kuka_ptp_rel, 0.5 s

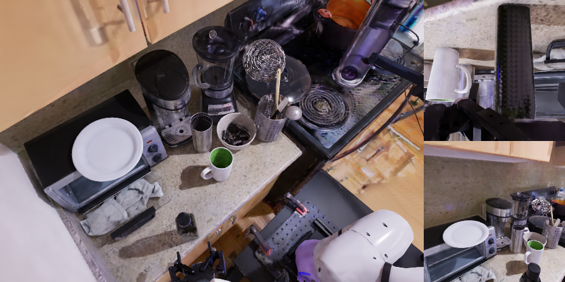R joints -13 -55 88 -156 3 143 92, 301 283 158, 71 -39 -59, 46 89 -3, 88. Camera 202 303 1006, 33 -32 -89, -70 -72 0

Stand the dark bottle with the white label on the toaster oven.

PTP_REL {A1 -0.54, A2 -1.50, A3 1.46, A4 0.46, A5 0.35, A6 -0.24, A7 1.07}
